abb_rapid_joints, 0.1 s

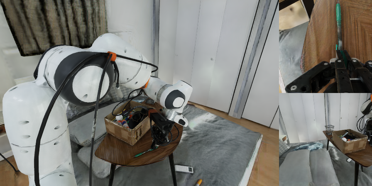R joints -24 5 10 -124 7 103 12, 411 -74 17, -44 24 -87, 48 88 0, 8. Camera -52 -343 590, 72 53 -45, 57 -82 -5
MoveAbsJ [-24.5,4.9,10.1,-123.7,6.6,103.2,11.7], vmax, fine, tool0;
g_MoveTo 7.8;

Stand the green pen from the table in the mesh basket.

MoveAbsJ [-23.9,3.0,10.4,-118.2,6.8,96.9,12.6], vmax, fine, tool0;
g_MoveTo 0.3;
